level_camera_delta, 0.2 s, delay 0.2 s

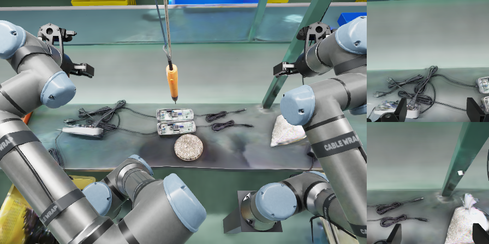R 352 567 511, 0 89 46, 100 1 -1, 88. L -370 559 519, 1 87 49, 100 1 -4, 77. Camera 983, -2 86 50, 100 2 0

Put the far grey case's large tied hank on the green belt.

L488598532482522506470
